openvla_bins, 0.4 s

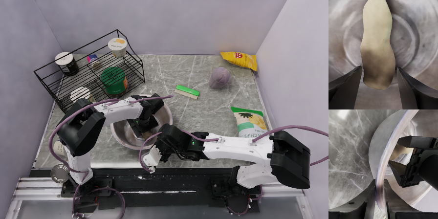R -24 135 802, -63 19 76, -53 -81 -24, 15. L -91 106 907, -16 33 93, 84 -45 30, 60. Camera 861, 2 -51 -86

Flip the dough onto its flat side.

128 128 128 128 128 128 20 128 128 128 126 128 128 149
